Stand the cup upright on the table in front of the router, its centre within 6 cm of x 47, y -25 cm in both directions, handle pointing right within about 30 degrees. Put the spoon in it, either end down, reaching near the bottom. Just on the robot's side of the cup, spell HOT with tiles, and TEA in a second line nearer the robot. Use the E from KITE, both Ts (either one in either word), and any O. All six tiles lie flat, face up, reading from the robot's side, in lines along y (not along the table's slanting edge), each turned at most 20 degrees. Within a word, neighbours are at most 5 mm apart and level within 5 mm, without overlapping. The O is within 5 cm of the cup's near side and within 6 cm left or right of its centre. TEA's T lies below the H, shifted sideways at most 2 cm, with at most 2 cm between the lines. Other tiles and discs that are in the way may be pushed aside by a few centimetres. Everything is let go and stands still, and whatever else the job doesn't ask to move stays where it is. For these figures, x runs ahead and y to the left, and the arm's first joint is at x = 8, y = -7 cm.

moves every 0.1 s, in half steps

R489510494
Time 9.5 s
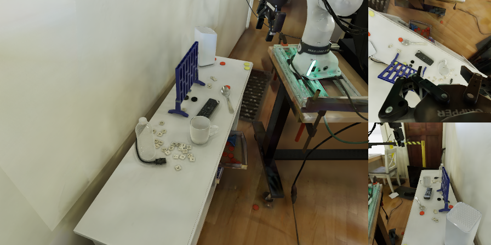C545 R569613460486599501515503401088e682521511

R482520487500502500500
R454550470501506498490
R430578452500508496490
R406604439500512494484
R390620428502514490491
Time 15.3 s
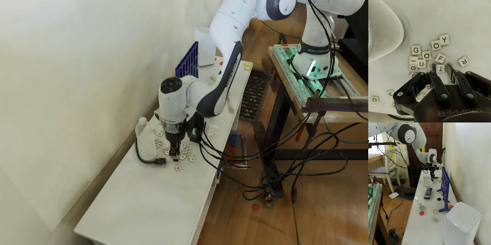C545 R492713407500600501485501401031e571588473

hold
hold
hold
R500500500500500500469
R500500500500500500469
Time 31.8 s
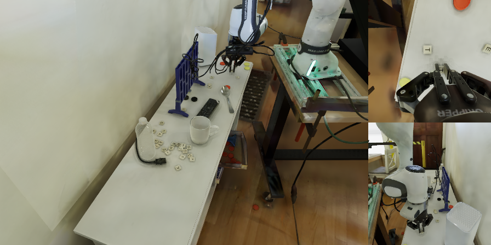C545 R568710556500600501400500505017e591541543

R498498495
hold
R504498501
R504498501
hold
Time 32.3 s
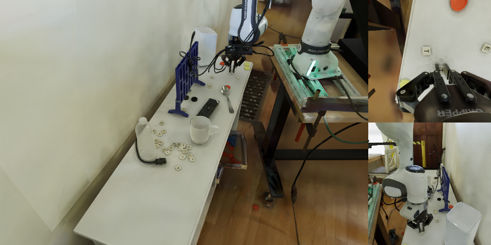C545 R568710555500600500400500508017e591541543

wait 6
R501502498
R501506496
R501512496
R501516496
R501518496
R501518498
R498516499
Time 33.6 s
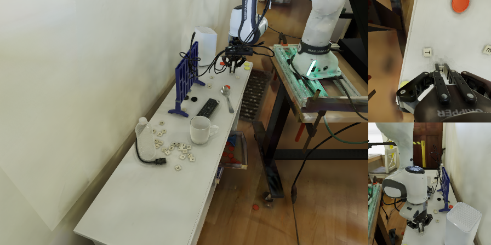C545 R569711554500600499400500508017e591542544

R496516500
R493514502
R492512503
R492512503
R492512503
R492512503
R495510502
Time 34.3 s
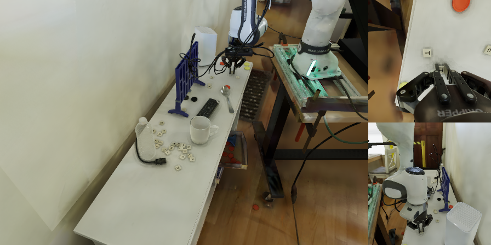C545 R569712555500600500400500507017e590543544

R497506501
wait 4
R502496501
R501496503
R501496503
R503496503
R503496503
R501496503
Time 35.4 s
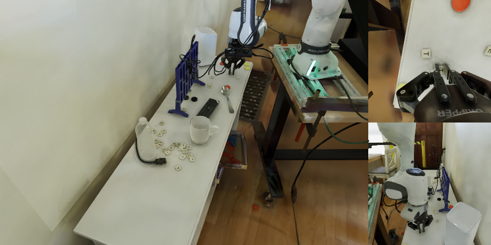C545 R568713554500600500400500507017e589544544

R501496503501500498514
R501496503501500498509
R502496501501498498509
hold
hold
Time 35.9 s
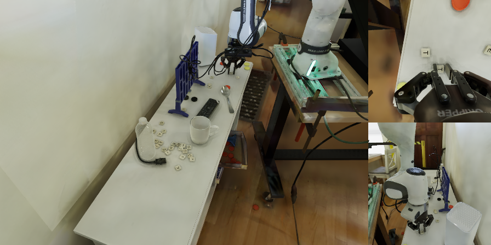C545 R568712555500600500400500507026e589544544

R504500500
R505500498
R505500498
hold
hold
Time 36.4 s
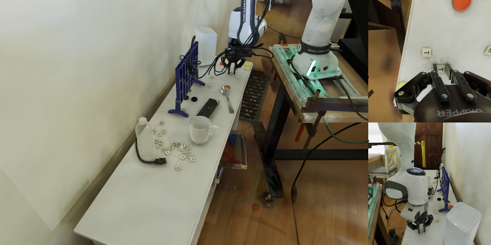C545 R568713555500600500400500506026e589544543

hold
R500494500
R500488500
R500478500
R501472498
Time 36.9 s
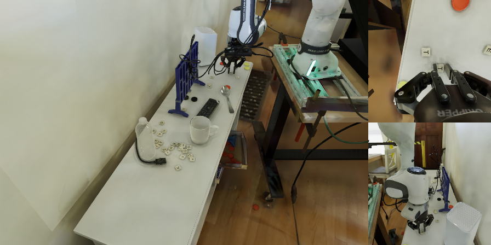C545 R568711555501600500400501506026e590542543

R471454487493510502500
R441438475484518503500
R392442459470532506500
R355454454462542511500
R355484464462542511505
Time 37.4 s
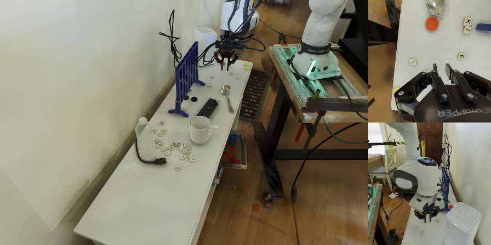C545 R554702548498599487402501517027e597537544

R369516472466540511505
R411544481476530508500
R444562485483522504500
R466556489489516502500
R474542495493512502500
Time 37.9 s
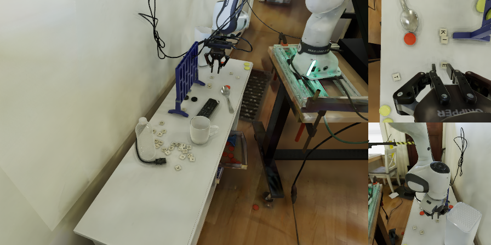C545 R544705545495597477404501527031e598542552

R475526499497512503500
R477516504499510504500
R479512505499510504500
R480512503499510504500
R482512502499510504500
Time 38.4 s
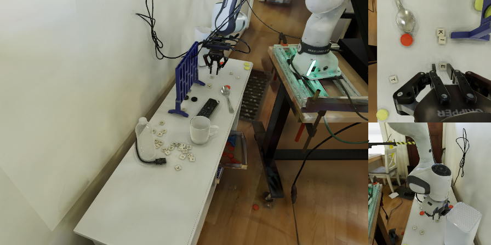C545 R542707546494597476405501530031e597544553

R487510499499506504500
R494508500
R498504499
hold
hold
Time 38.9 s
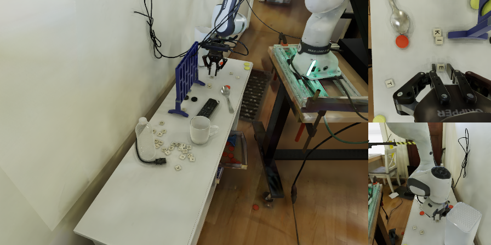C545 R541709545491597475406500533031e596546555

R500496500
R502496501
R502496501
R502496501
R502496501
R502496501
R502496501
R500500504501504498500
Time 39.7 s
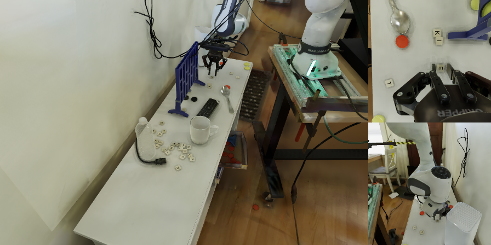C545 R540709545491597475405500532031e596546555

R497504507501506498500
R497510507
R497514507
R500520506
R500524504
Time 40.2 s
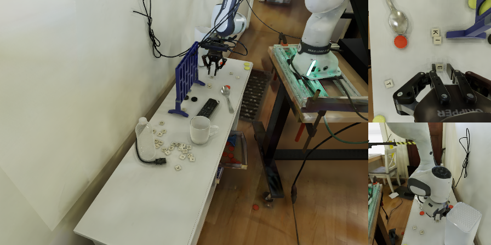C545 R540709546491597476406500534031e596546555

R500526504
R499526504
R499524504
R499522504
R499518504
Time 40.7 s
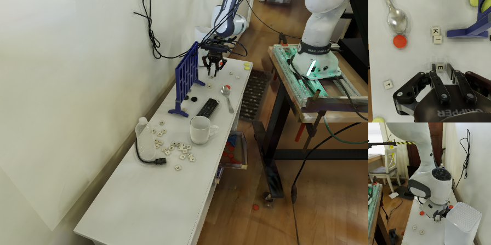C545 R540710546491597475406500535031e596548556

R499516502
R499516502
R499516502
R499514502
R499512502
R497506501
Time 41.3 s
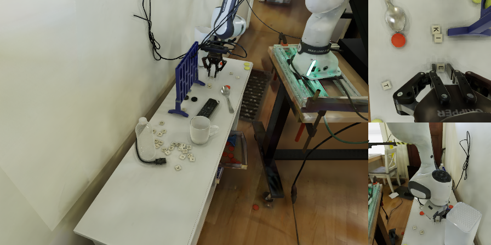C545 R540712546492597476406500535031e595549556

hold
hold
hold
hold
hold
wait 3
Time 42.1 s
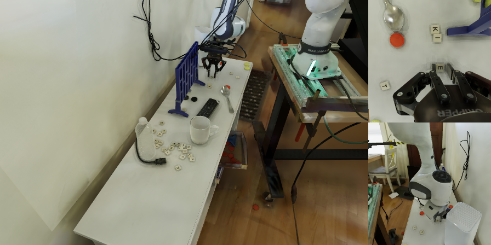C545 R540712547491597476406500535031e594550556

hold
hold
R503498499500500500469
R503498499500500500469
R503498499500500500472
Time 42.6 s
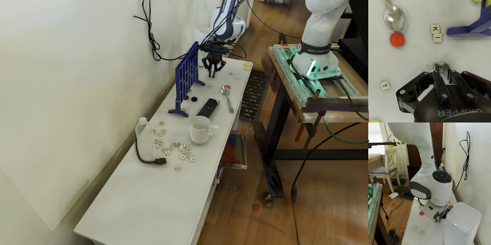C545 R540712547491597476406500534018e594550556

R503498499500500500482
R503498499500500500483
R503498499500500500483
R503498499500500500483
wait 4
R503484499
R500472500
R526452504500494500490
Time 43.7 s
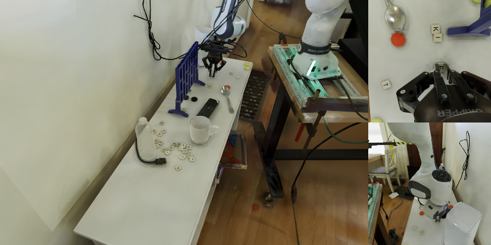C545 R540711547491597477406500534017e596548556

R552438503498486499490
R600440506498478499490
R637446511496470499490
R663466515497466497490
R670482513499462497490
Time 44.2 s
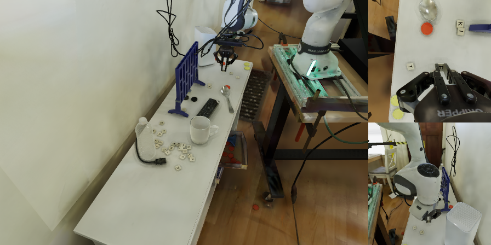C545 R559704549495597476402500520017e605539556

R642504509498466499490
R609520505500472500490
R560530506499482502490
R525536503501488503490
R499530502501494503490
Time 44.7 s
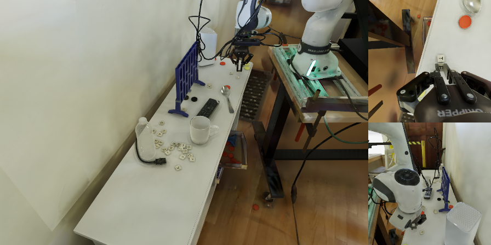C545 R577706550499597475400501508017e612538559

R491526501
R489520502
R487516506
R487514506
R486514508
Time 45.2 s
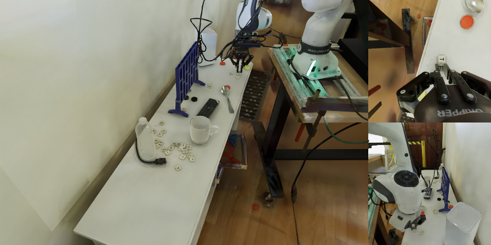C545 R578707550499597475400501507017e611539560

R489514507
R490512505
R493508502
R496504500
hold
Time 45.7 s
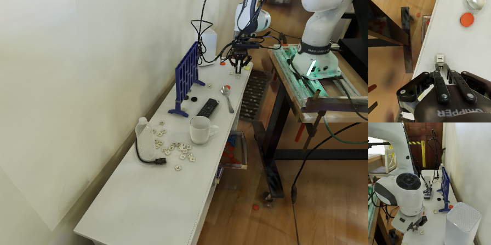C545 R576709550499597475400500505017e610541561

hold
R500496500
R501496498
R501496498
R501496498
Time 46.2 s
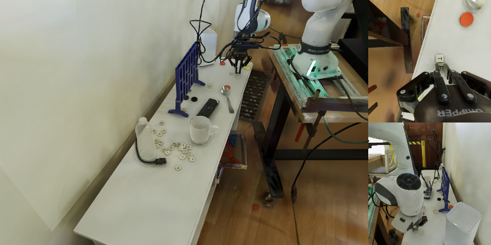C545 R576709550499597475400500506017e610541561

R502496501
R502496501
R502496501
R502500501
R502506501
R502510501
R503514499
R501516498
R501516496
R501516498
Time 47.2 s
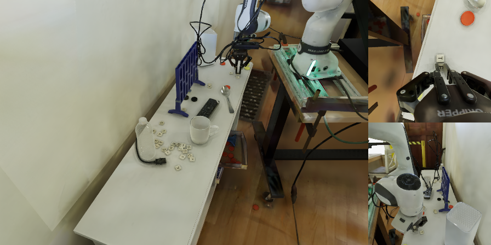C545 R576710550499597476400500506017e609542561

R499514497
R498514499
R498512499
R498512499
R498510499
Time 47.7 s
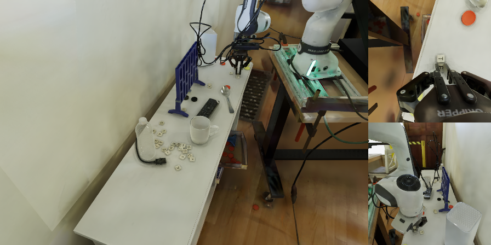C545 R576711550499597475400501506017e609542562

R498508499
R497506501
R499502502
hold
hold
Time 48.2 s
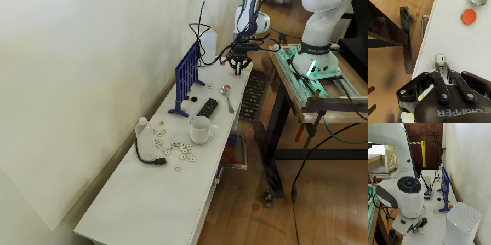C545 R576712550499597475400500507017e608544563

hold
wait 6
R502498501500498500514
R502498501500498500509
R502498501500498500509
R502498501
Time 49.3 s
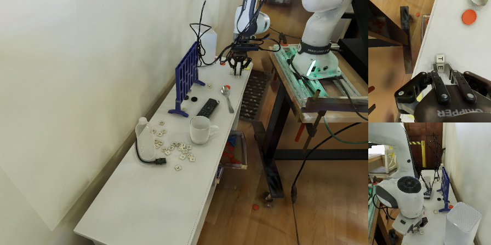C545 R576712550499597475400500506025e608544563

R502498501
R502498501
R501496498
R501496498
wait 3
R501492496
R501486496
R501478496
R501470496
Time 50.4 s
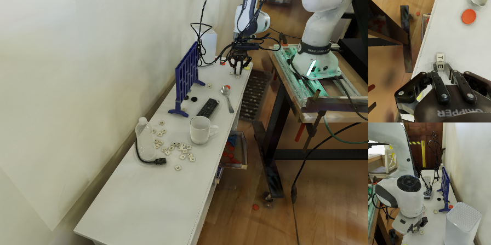C545 R576711551499597476400500505025e608542561

R478460462503492499500
R456454430504484500500
R429456388507478498500
R408460358509476499500
R399464344511478498479
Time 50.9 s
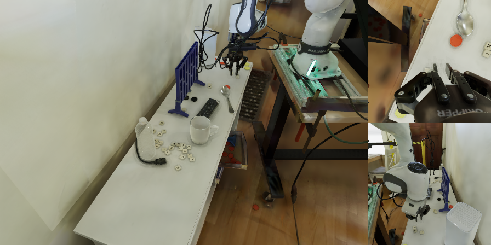C545 R566705537502598479400500491024e602537549

R396468341513478501479
R395472347513480501482
R394474357514482503492
R391478365514482503500
R391480365513482501500
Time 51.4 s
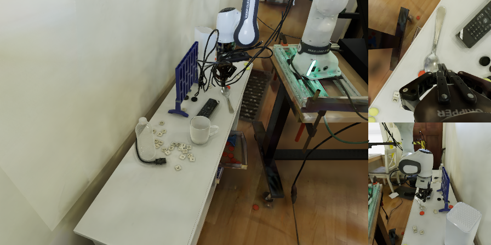C545 R548699506503599488404499472005e591533522

R389482364511482500500
R388484361511480500495
R385488362512480502514
R385494364512478502500
R382506365515468506500
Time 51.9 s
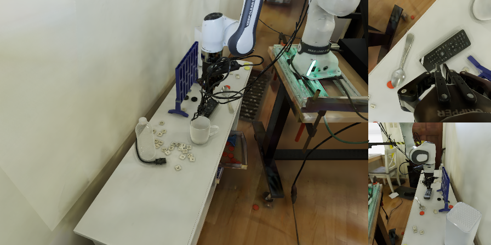C545 R528692478500600495411498454016e589534500

R379520367519458507493
R374536371522450510486
R368546373524446511488
R361558377522446515500
R353566380521446517500
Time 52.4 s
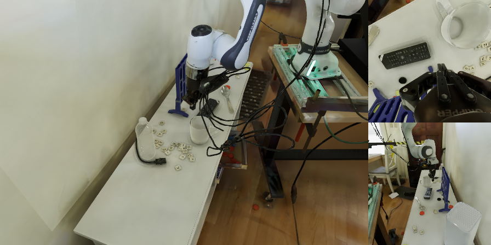C545 R507690453491599505432497426005e585543483

R346574386519446518500
R343580389519444518500
R360590406516450515495
R380598422512458513514
R417600454508474507500
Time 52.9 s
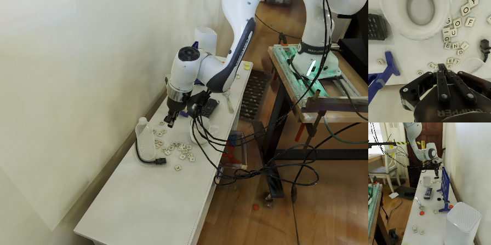C545 R484697433477597508458498409008e579560472

R448598478506486502500
R472580496504492500492
R484560503504496500486
R490544503503498499489
R495534502
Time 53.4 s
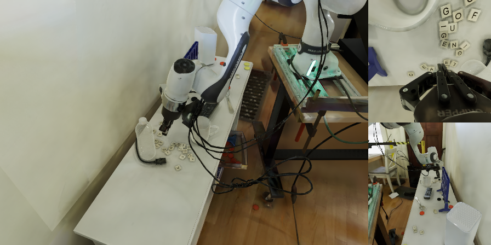C545 R479704431475596509462498407005e576570470

R499532504
R502534505
R502534505
R501528503
R498516499
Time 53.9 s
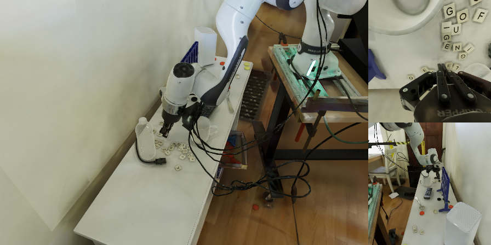C545 R480708432476597510463500407005e575573470

R498504499
R498494499
R500492500
R502492501
R504494501
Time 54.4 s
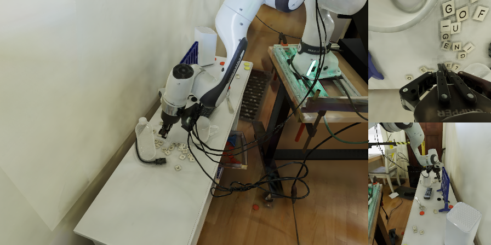C545 R479708431475596509463500407005e575574470

R506496502
R506496502
R506496502
R506496502
R506496502
R506502500
R509510499
R509516499
R509516499
R508520497
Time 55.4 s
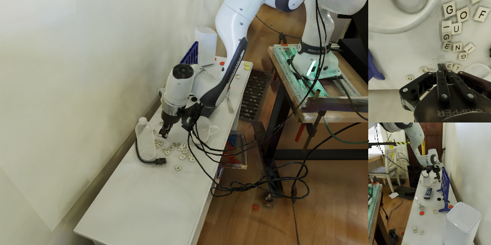C545 R479709432476597510462500407005e575574470

R506522496
R504524495
R504524495
R502522494
R500518494
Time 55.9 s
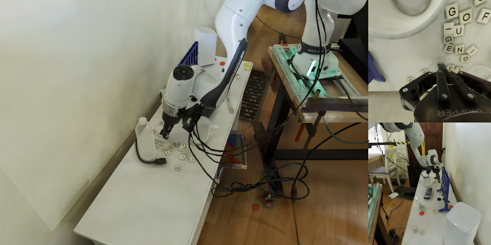C545 R480710432477597510462501407005e575575470

R498516493
R497514492
R497514492
R497514492
R495510490
R493506491
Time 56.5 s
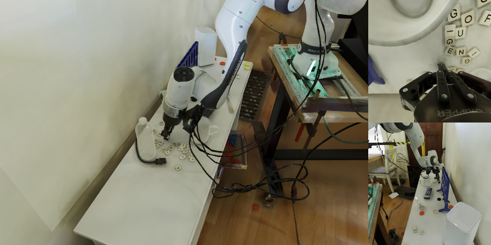C545 R481712432477597510462500407005e574575470

R493502491
R493500495
R496498499
hold
hold
